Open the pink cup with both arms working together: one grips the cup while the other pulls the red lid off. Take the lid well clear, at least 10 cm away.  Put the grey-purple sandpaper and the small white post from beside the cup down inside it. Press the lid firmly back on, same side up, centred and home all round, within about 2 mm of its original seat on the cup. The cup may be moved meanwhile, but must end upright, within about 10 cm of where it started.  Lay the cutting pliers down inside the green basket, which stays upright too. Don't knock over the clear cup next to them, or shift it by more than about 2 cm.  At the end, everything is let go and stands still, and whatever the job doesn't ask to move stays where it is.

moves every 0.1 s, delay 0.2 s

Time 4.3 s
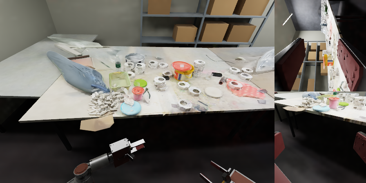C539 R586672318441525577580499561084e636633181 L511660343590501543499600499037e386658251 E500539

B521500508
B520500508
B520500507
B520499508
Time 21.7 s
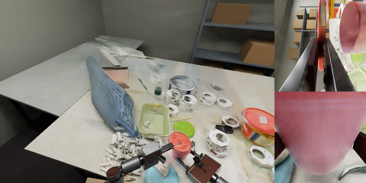C539 R562688342443526578580499560084e613654203 L537660340590501543500600499005e404661256 E500539

R491531508 L442502504
R496525503 L446502504
R499517501 L462502503
R499510500 L476502501
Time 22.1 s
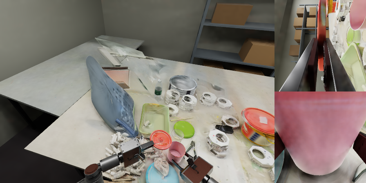C539 R559701345443526578580499560084e606657207 L513660342590501543499600499005e385660255 E500539

R499505500499500501514 L489501500
L497500500
hold
hold
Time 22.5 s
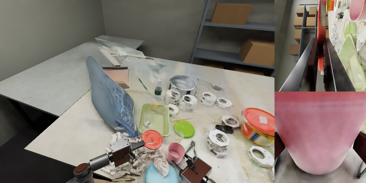C539 R559704345442526578580500559087e604657208 L507661343590501543499600499005e378659254 E500539

hold
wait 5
R505499494
R510499487501500499500
R517491478498501498500
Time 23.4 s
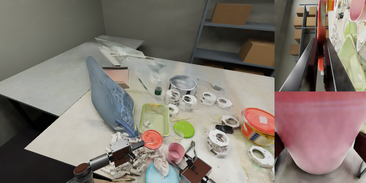C539 R559704345442526578580500560085e605656206 L507661343590501543499600499005e378659254 E500539

R522482471494503497500
R520487474488504494500
R512494485489504494500
R508493489491503492500
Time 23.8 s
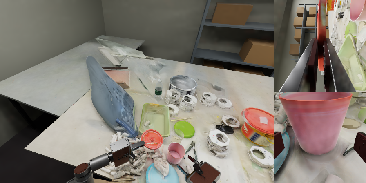C539 R566699334447536577583506555085e612652198 L507661343590501543499600499005e378659254 E500539

R509495491490505494500
R515495489484507490469e468503492
R516494484476510489469e446511502
R516494486474512488486
